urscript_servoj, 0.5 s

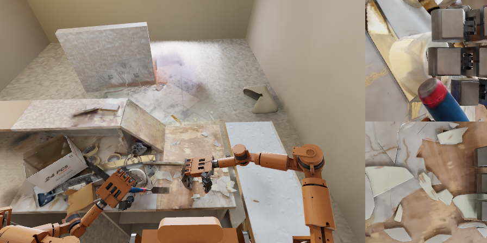R joints 10 76 -30 -80 11 -22 94, 380 -89 61, -40 -42 -81, -75 -36 55, 81, tips -130 -41 141, -185 -135 129, -162 -163 119, -133 -185 108. L joints -149 -13 23 120 -73 55 -145, 354 309 105, 20 4 -98, 97 13 20, 13, tips -136 63 125, -132 103 117, -85 106 114, -60 128 102. Camera -61 13 1129, 67 0 -74, -1 -100 -2
servoj([0.1718, 1.3220, -0.5244, -1.3961, 0.2005, -0.3807, 1.6486]) # right
rq_move(74) # right
set_thumb([-0.130, -0.041, 0.141]) # right
set_index([-0.185, -0.135, 0.129]) # right
set_middle([-0.162, -0.163, 0.119]) # right
set_ring([-0.133, -0.185, 0.108]) # right
servoj([-2.6059, -0.2256, 0.3991, 2.0889, -1.2675, 0.9580, -2.5311]) # left
rq_move(227) # left
set_thumb([-0.136, 0.063, 0.125]) # left
set_index([-0.132, 0.103, 0.117]) # left
set_middle([-0.085, 0.106, 0.114]) # left
set_ring([-0.060, 0.128, 0.102]) # left

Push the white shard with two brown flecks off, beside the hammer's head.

servoj([0.1723, 1.2876, -0.5404, -1.3548, 0.1995, -0.4065, 1.6592]) # right
rq_move(76) # right
set_thumb([-0.131, -0.041, 0.141]) # right
set_middle([-0.162, -0.162, 0.118]) # right
set_ring([-0.133, -0.186, 0.107]) # right
rq_move(230) # left
set_middle([-0.084, 0.106, 0.115]) # left
